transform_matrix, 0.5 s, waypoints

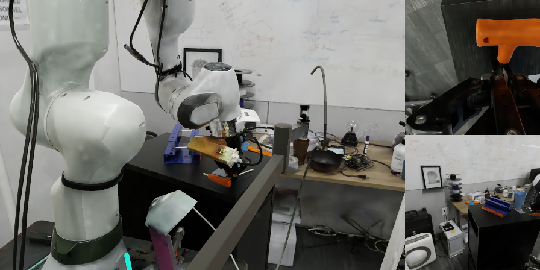R 411 -180 20, 25 -8 -97, 38 93 2, 5. Camera -419 -347 455, 90 28 -34, 30 -95 0
matrix: -0.893 0.375 0.249 0.411 0.367 0.927 -0.082 -0.180 -0.261 0.018 -0.965 0.020; gripper: 0.005

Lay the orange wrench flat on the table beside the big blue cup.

matrix: -0.886 0.387 0.254 0.423 0.380 0.922 -0.079 -0.184 -0.265 0.027 -0.964 0.017; gripper: 0.000
